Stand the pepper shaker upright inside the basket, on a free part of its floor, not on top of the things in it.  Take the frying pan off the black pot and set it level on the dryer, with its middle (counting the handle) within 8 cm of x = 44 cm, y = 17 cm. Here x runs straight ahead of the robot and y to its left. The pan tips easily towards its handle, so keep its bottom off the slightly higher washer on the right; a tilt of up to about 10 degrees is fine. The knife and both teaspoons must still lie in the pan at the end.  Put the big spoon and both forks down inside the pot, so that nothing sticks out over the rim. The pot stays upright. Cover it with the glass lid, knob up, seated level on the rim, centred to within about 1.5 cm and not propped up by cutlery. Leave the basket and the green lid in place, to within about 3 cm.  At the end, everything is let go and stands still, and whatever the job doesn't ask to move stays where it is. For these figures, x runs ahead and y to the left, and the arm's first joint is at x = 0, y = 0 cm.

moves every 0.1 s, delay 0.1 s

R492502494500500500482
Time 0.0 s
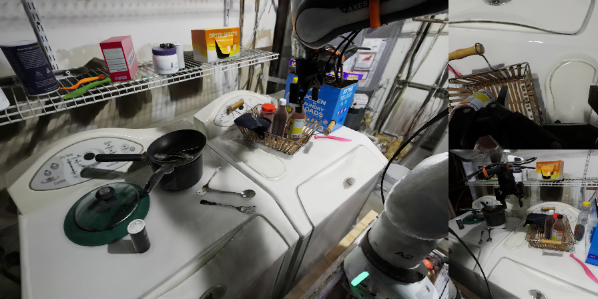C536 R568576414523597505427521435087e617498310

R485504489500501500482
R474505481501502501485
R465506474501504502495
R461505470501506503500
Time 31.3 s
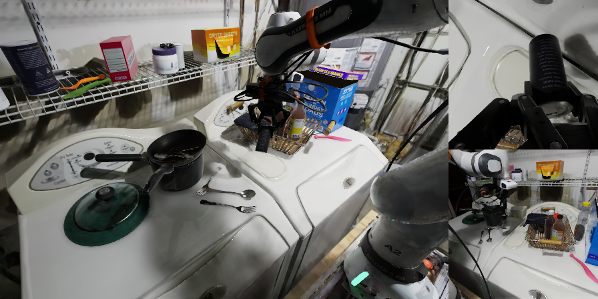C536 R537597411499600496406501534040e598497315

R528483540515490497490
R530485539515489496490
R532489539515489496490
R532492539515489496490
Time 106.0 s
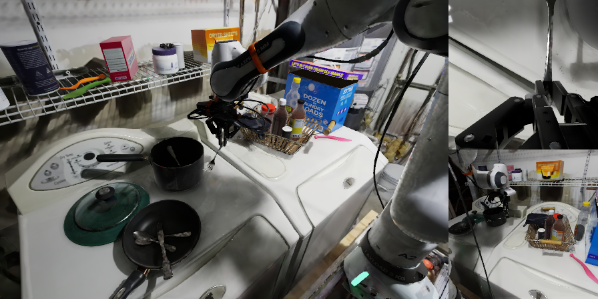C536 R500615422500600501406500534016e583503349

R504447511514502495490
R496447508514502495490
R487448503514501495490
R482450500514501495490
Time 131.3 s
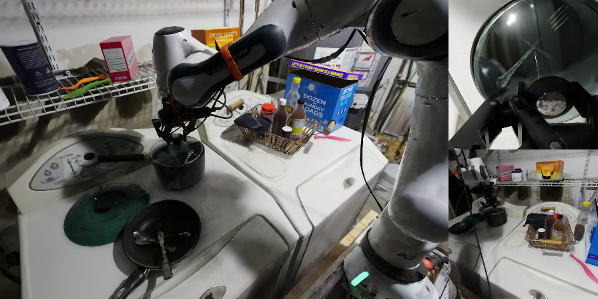C536 R461605406492598516410500455056e573508353

R500499500500500500512
R499496502
R499496502
R499496502
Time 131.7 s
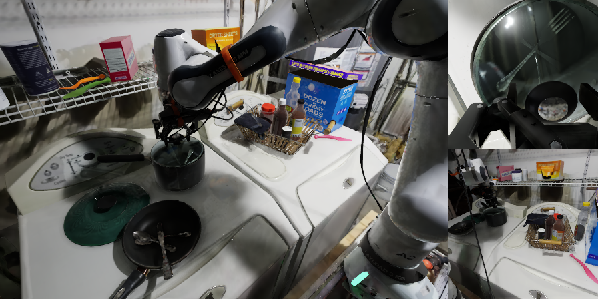C536 R461606405492598515411500455071e573508353

R499496501
R499497501
R499498501
hold
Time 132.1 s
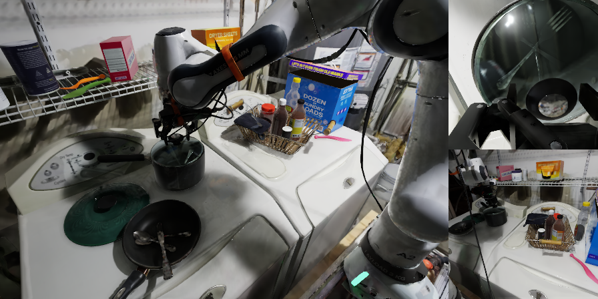C536 R461605406492598516410500455071e573508352

hold
R500491499
R501483497
R501474488500499498500
R501469479500498497500
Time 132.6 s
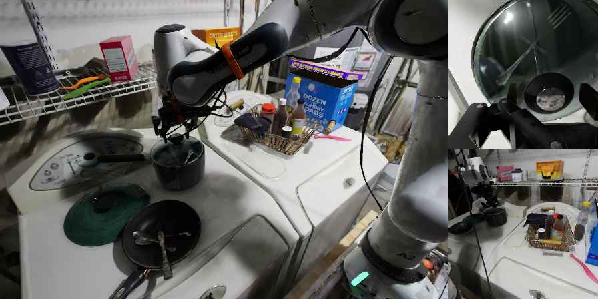C536 R460603406491598517410500455071e574507352

R499474467499497495500
R497481459499497494500
R495491454499497493500
R494498453500497492500
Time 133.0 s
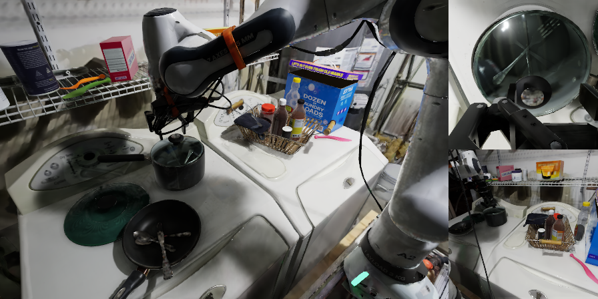C536 R459595397494598517412503453071e575505348

R493502455501497492500
R493503458502497491500
R491505460502497491500
R489507461502497491500
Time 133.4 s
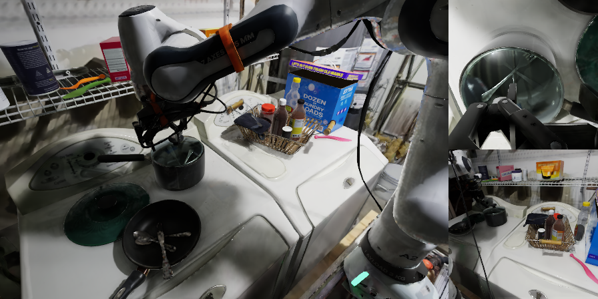C536 R458594382500598517414509449071e573505345

R487511462502496492500
R486514463502496492500
R486517463502496492500
R485519463503497491500
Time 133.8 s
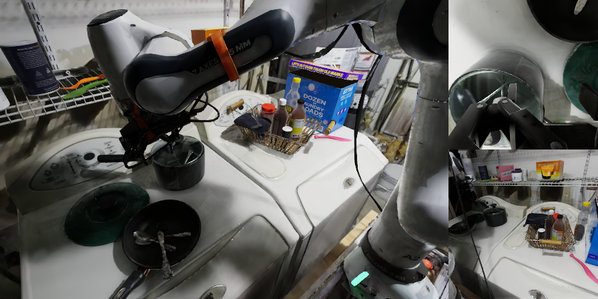C536 R456596369506598519418516446071e569507344

R485520464503497491500
R484522464503496492500
R484523464502496492500
R484523464503496492500
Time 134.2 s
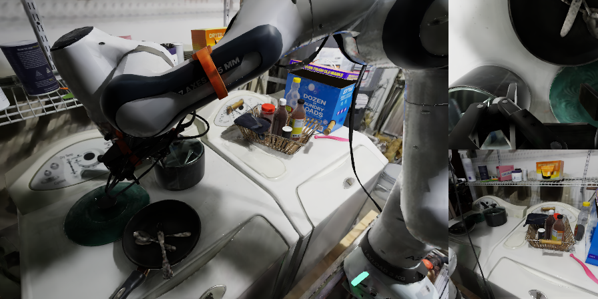C536 R453601357512597522421523443071e562511343

R484523464503497492500
R484523463503497492500
R484523462503496492500
R484523462503496492500
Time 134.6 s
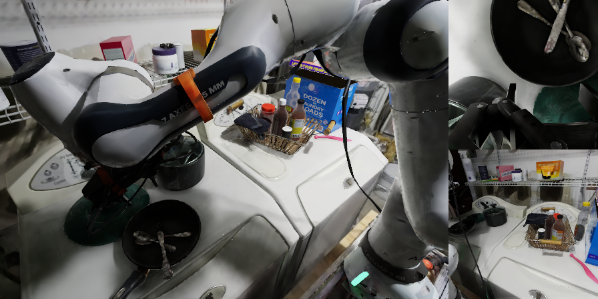C536 R450606345517595525426530440071e555516341

R484523463504496492500
R484524463504496492500
R484525463504496492500
R485525465504497492500
